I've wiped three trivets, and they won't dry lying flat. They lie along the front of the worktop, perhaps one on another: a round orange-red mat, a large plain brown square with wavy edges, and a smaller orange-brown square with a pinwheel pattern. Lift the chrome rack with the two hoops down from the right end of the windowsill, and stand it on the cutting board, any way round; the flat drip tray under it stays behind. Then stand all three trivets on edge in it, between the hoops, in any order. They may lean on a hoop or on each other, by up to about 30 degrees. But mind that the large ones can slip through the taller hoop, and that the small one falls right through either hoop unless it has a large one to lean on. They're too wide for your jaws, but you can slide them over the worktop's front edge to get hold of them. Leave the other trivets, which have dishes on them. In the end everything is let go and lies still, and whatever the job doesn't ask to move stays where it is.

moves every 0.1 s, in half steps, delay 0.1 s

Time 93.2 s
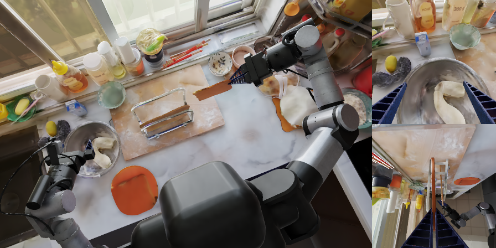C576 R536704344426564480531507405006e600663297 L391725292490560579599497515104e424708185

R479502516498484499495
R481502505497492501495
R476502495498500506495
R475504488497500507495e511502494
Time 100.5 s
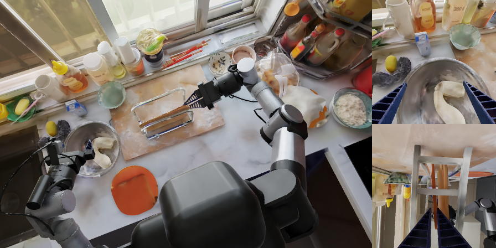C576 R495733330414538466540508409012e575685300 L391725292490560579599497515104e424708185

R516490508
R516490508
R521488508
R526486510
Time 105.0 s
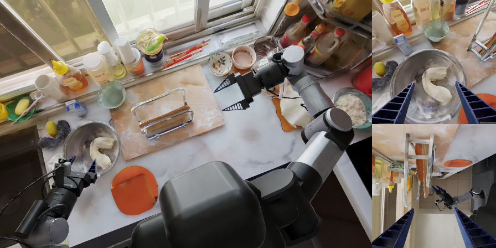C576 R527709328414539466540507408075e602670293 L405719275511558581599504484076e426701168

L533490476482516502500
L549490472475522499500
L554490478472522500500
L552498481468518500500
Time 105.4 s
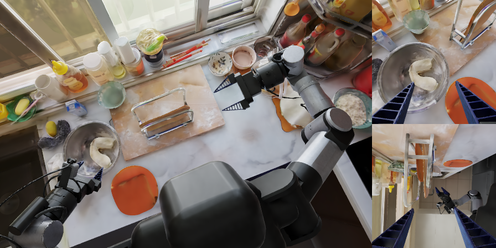C576 R527709328414539466540507408075e602670293 L415717268523572566595498469076e415693170

L554502487467518502500
L553506490467518502500
L556514494467516502500
L555522497466514504500e439436571
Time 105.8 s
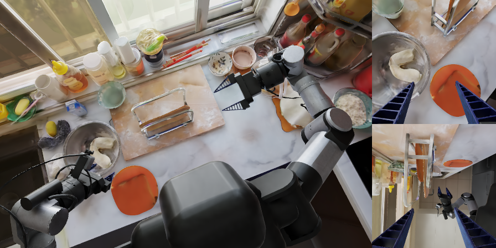C576 R527709328414539466540507408075e602670293 L425718266528584546591491460076e403685179

L556534498467514507500e447436576
L553542497469512509500
L537530499480508507500
L535534505486508508500
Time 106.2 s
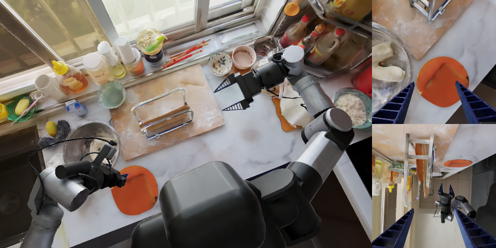C576 R527709328414539466540507408075e602670293 L436725265527593523589486456076e395677195

L542548503484506509500e498496566
L549554502483508511500e502494574
L522532500490506509500
L523534500495506507500
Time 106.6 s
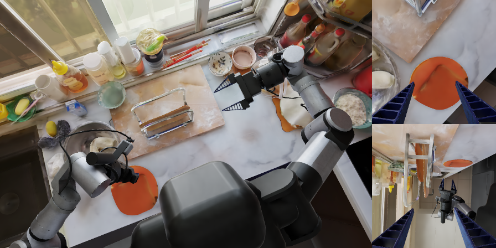C576 R527709328414539466540507408075e602670293 L444734266521597512588487454076e395678208

L528552504496504511500
L539558500494506510500e517514550
L523536500495504507500e505492536
L513530501499504508500
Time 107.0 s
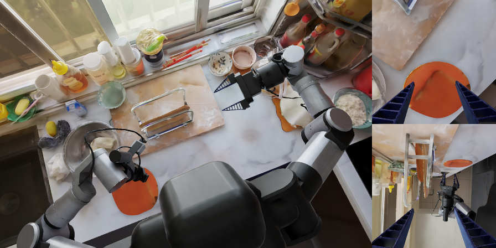C576 R527709328414539466540507408075e602670293 L450744266515599508587491451076e399682215

L512532502501502509500
L518530498500504506500
L511524500500502506500e505496521
L509520499e501488520
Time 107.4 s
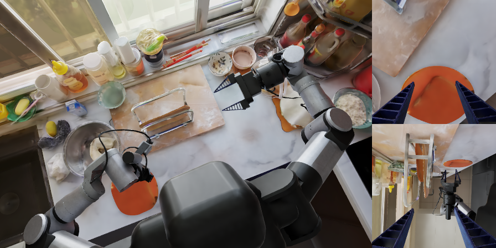C576 R527709328414539466540507408075e602670293 L453750266510599509586496450076e400683219

L504516501500502504500
L502514501
L506510500501502503500
L506510502
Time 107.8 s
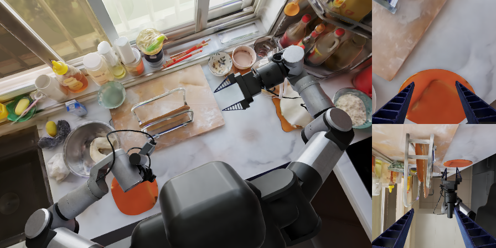C576 R527709328414539466540507408075e602670293 L453753267507599509586499449076e401682222

L507510498499502502500e501492515
L506512500e500488517
L499506502
hold
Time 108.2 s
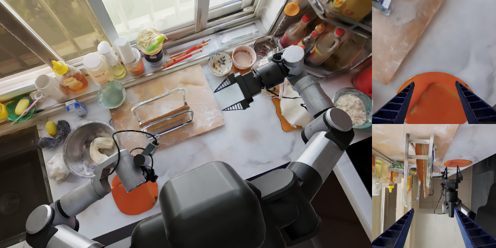C576 R527709328414539466540507408075e602670293 L455754267506599509585499448076e401682223

hold
hold
L500510504
L503520510
L507526509
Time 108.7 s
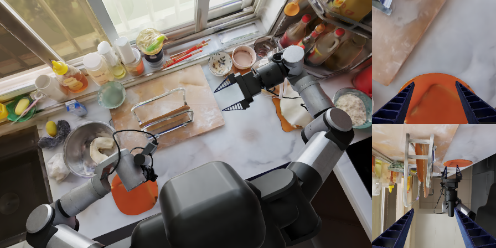C576 R527709328414539466540507408075e602670293 L454756268506599509586500448076e402682224

L507526509
L505526504
L504528500
L503522497
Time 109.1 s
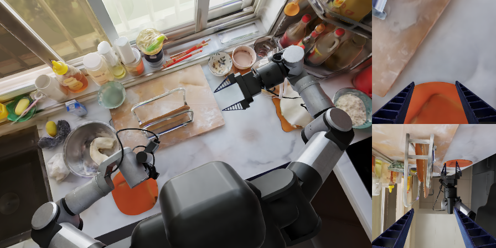C576 R527709328414539466540507408075e602670293 L455761269506599509586500448076e403684224

L503514497
L497508492
L493504485499498502500
L487502478
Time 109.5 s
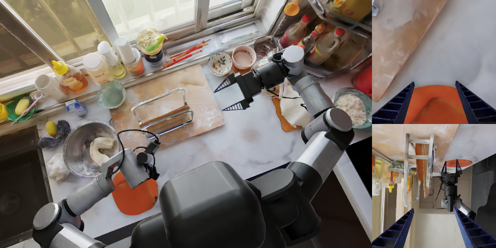C576 R527709328414539466540507408075e602670293 L455763269506599509586500448076e403685223

L487502478
L485502477500496500500
L485502477
L485502477498496499500
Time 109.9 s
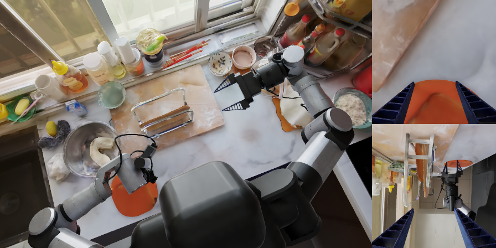C576 R527709328414539466540507408075e602670293 L452763265505599510587500450076e401684219

L487502478498494499500
L487502478498494499500
L487502478500494500500
L487502478499494502500
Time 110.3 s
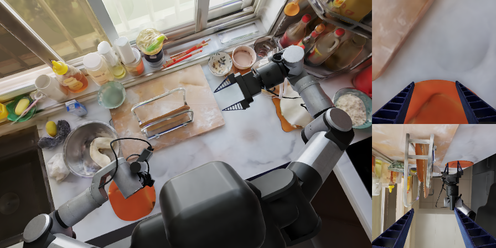C576 R527709328414539466540507408075e602670293 L449763261505599510589500454076e399683215

L488502476497494501500
L486502475
L486502475498494499500
L488502476500494500500
